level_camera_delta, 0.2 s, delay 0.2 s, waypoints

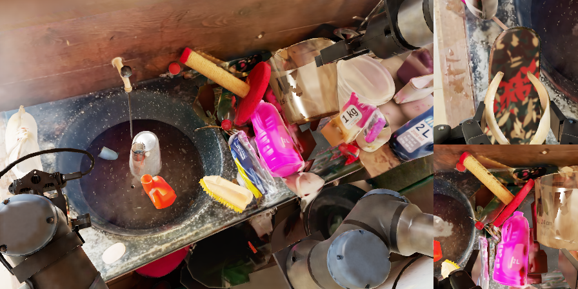R 330 407 451, -17 89 41, 91 -2 42, 80. L -196 721 145, -13 98 18, 94 7 33, 64. Camera 982, 18 86 47, 98 -21 0

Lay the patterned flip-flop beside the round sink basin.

R500500500500500500501 L501517472500498500462
